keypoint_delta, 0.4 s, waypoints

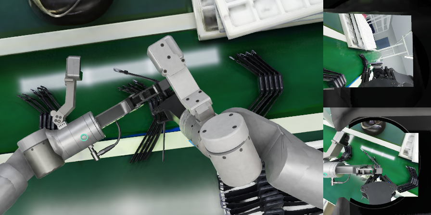R -37 666 176, -37 79 49, 84 6 54, 9. L -47 670 194, 85 7 51, 19 -97 -17, 55. Camera 847, -7 97 22, 100 7 0

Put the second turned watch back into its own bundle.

R510504508519508502504506490 L475498484500495500498504502
